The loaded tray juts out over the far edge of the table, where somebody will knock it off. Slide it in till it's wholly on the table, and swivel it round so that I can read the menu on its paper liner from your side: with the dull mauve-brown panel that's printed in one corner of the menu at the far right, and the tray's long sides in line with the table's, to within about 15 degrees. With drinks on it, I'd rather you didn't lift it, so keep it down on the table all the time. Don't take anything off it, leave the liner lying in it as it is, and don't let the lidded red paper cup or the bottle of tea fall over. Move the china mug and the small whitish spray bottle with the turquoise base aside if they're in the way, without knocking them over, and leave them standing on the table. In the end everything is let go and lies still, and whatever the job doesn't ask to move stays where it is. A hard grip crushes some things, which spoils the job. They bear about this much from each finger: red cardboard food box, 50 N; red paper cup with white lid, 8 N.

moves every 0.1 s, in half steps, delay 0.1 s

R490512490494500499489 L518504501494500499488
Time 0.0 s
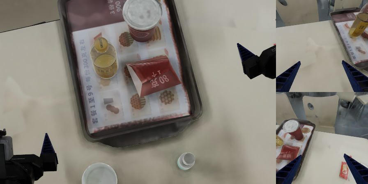C576 R565723337464561571589501545103e614692230 L439751288498558581600498504104e450707167

R479524482488500498488 L536508501488500500488
R459538468480500496470 L566508507482502499470e514518535
R451548460474502495476 L582512506476502497476e511524549
R438558451471500492460 L601512505474504499460
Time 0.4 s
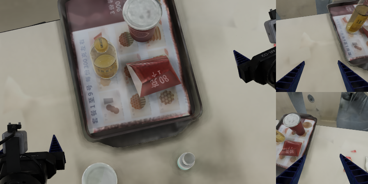C576 R559730331467571563590504543071e611693235 L450755287498569572600499504072e455711174

R433564448469500492470 L611514503470502496469
R431566446467500494460 L616514498470502496460e511524581
R435566447467502492469 L613512495472502499469e487522591
R436564449467502492468 L612512491473504501467
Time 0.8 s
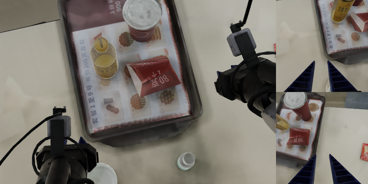C576 R546744320473585545592508539019e605697243 L472758286499584555600498506019e458715188

R459538470480500496482e468512529 L566506496485504501481e483508566
R487512491496498499495e490502508 L524500501496504501495e469504535
Re500500500 Le468502518
R478528477487502495500 L548506493488502500500
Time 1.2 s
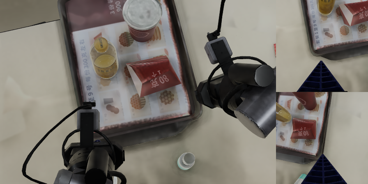C576 R541749316474589537591510539000e599699248 L480759285499587549600499504000e455716199

R476526479487502495500e475506522 L544506492488502500500e510500543
R482510488494498499500e490502512 L524500501e484500532
R502500502e500498502 L496502501e470500521
R481522484489502496500 L538504493492500500500
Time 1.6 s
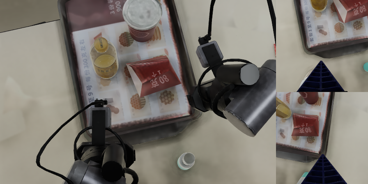C576 R538752313476592532592510538000e596700250 L486760284500590544600498504000e454716206

R481522484489502496500e481504515 L536504493491500502500e507496538
R487510491e495500507 L518500499e486496532
Re504498501 L496500501e474496521
R481520482490502498500 L536504493490502500500
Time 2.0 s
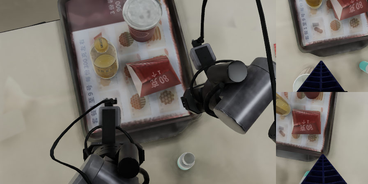C576 R536755311478593528592511537000e594701252 L490760283499591541600499504000e453716212

R479520482490502498500e483504513 L536504493490502500500e509494536
R488510490e493500507 L520500500e488494530
R490514490493500497500 L517504497495500503500
R488514490492500498500e488500510 L523504496e501492529
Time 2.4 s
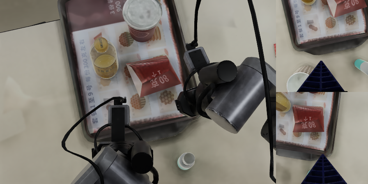C576 R533758309480595523593511535000e591701254 L496761282499593536600500504000e453715218

R479520484490500498500 L536504495492502498500e507490538
R486518487493500497500 L523504496492502500500
R486514487492500498500 L523500496
R495506495e502492513 L511502498e496492522
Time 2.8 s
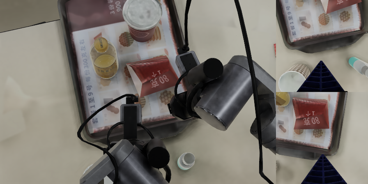C576 R530761306481597518593512535000e589702255 L501761281500595532600499503000e455713222

R496504497e506490511 L504500499e490494519
hold
hold
hold
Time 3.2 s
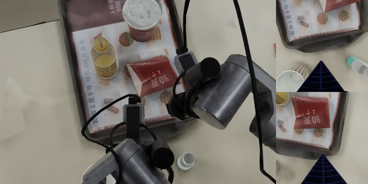C576 R529762306481597517593512534000e589701256 L502762281500595531600499503000e454713224

hold
R498530500 L500530498502500502500
R498558500 L499560496
R499550494 L496552491e478498506
R502542492 L494544497e476492520
R501548494 L498546508
